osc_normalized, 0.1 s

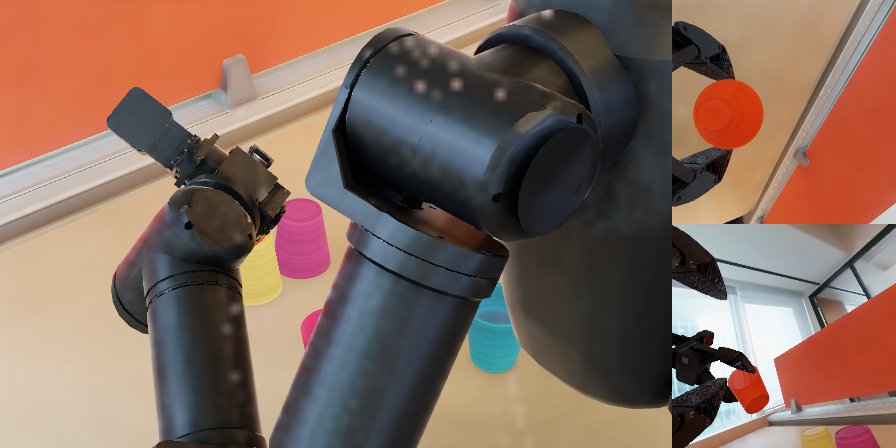R 380 -70 245, 71 64 30, 0 42 -91, 92. L 474 86 200, 70 -41 -58, 0 -82 58, 73. Camera -371 652 878, 62 -54 -57, -65 -76 0

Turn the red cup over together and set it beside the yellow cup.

[0.006, 0.005, 0.002, 0.000, 0.000, 0.000, -0.99, -0.015, -0.029, 0.025, -0.047, -0.006, -0.010, 0.32]
